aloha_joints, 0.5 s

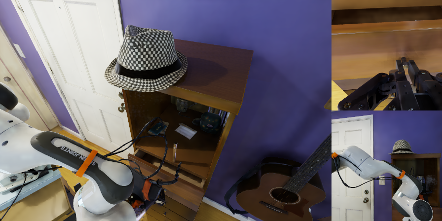R joints -84 41 21 -94 53 123 60, 433 -568 -447, 78 25 -57, 31 -95 0, 14. Camera 255 -813 202, 50 59 -64, 76 -65 1
[-1.469, 0.709, 0.362, -1.643, 0.921, 2.152, 1.046, 0.16]

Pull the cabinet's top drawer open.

[-1.519, 0.709, 0.263, -1.593, 0.862, 2.031, 1.022, 0.00]
